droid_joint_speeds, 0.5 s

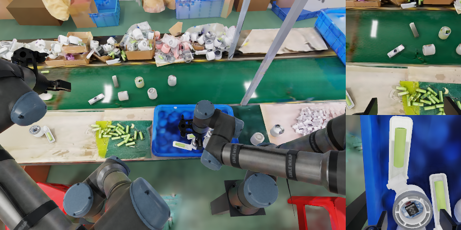R joints -31 -77 -141 -52 90 -28, 276 -149 76, 0 0 -100, 100 -5 0, 71. L joints -44 -52 -110 -86 70 41, 370 413 426, 48 1 -88, 2 -100 0, 87. Camera -98 -22 975, 51 -1 -86, -5 -100 -2

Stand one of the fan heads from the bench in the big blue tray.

[-0.11, 0.12, -0.05, -0.08, 0.00, 0.05, 0.19, 0.00, 0.00, 0.00, 0.00, 0.00, 0.00, 0.00]
